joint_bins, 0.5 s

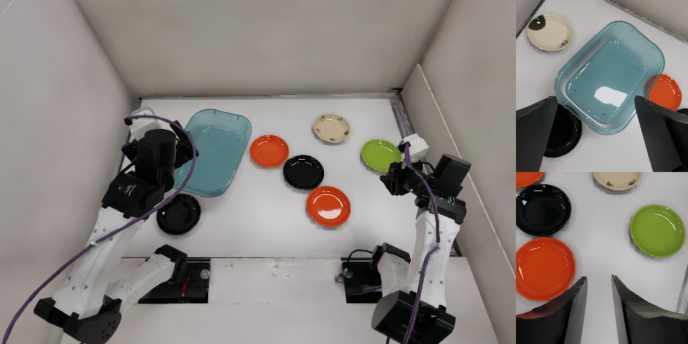R joints -28 42 43 -39 -42 -33, 236 -321 204, 81 30 -50, 39 -92 8, 28. L joints -25 49 66 -46 -36 -33, 256 280 311, 88 24 -41, 35 -91 23, 86. Camera -167 45 906, 51 1 -86, 0 -100 -1

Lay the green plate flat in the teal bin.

121 179 120 146 121 25 82 128 128 128 128 128 128 255
